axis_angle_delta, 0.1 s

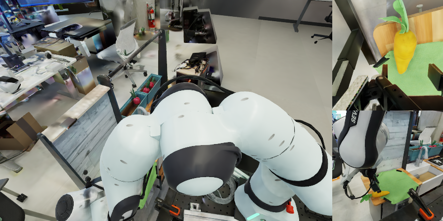R 512 215 74, -8 -34 -94, 98 -21 -1, 59. Camera 218 343 911, 30 -66 -69, -91 -41 0

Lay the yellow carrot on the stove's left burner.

position: -0.1 0.1 -1.7; rotation: 0.58 0.25 -0.77 0.1; gripper: 6.0
